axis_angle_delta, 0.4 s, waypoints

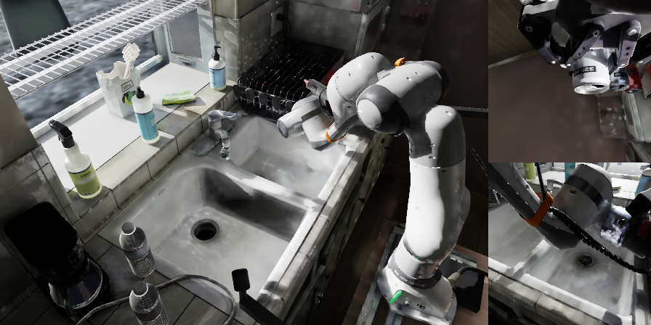R 383 -484 145, -39 -92 -4, 92 -39 0, 55. Camera 109 718 907, 39 -62 -68, -85 -53 -2

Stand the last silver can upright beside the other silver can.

position: -0.7 -1.3 -1.4; rotation: -0.72 0.43 0.54 1.7; gripper: 5.4
